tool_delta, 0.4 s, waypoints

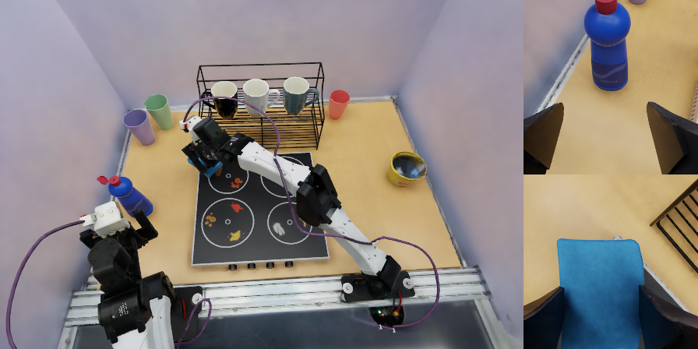R -206 775 540, -59 66 47, 64 1 77, 65. L -363 677 272, -42 23 88, 90 -1 44, 84. Camera 879, -1 85 52, 100 2 0

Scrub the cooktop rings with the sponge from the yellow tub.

R407508526501473497459 L500500500500500500501
